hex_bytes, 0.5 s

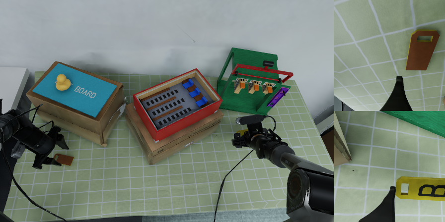R 380 779 366, 13 82 56, 97 -23 12, 70. L -302 796 270, 34 94 -9, 19 2 98, 55. Camera 849, 8 86 51, 100 -9 0

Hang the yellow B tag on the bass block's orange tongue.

8EB7E77D783D9B0BE45E880080080080080080072B
